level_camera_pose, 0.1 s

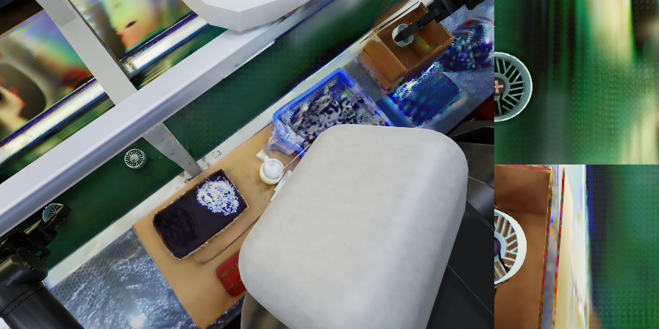R 492 729 581, -29 95 9, 76 18 63, 65. L -602 825 22, -37 81 45, 78 1 63, 92. Camera 852, 0 98 22, 100 0 0
R623682395471595509576518563065 L349706255463581545578501563092

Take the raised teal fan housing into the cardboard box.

R623695395474596507579517560054 L349711257464581545578500563092
